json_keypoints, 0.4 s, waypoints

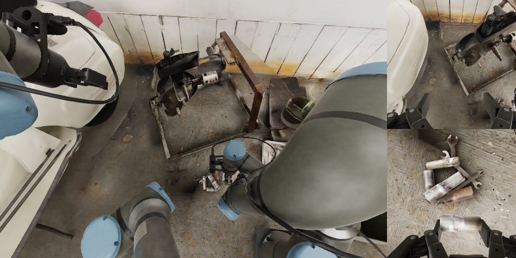R 300 -99 76, -3 0 -100, 100 4 -3, 64. L 372 340 617, 49 2 -87, 0 -100 -2, 88. Camera 73 0 939, 49 10 -87, 11 -99 -5
{"right": {"points": [304.0, -99.0, 195.7, 258.5, -100.3, 77.0, 342.3, -97.3, 74.5]}, "left": {"points": [313.4, 338.0, 721.2, 372.4, 286.2, 615.7, 372.2, 393.8, 617.6]}}

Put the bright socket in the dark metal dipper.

{"right": {"points": [396.0, -189.2, 245.3, 370.0, -174.0, 127.2, 412.6, -181.0, 124.8]}}
